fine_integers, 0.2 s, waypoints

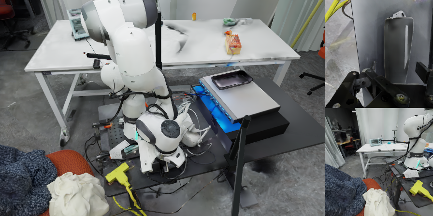R 68 -231 5, -6 21 -98, 9 98 20, 77. Camera -73 -768 888, 20 71 -68, 96 -27 0
6816,-23059,455,-1221,-30565,-3152,7658

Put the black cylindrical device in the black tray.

6816,-23059,455,-1184,-30603,-3115,6636
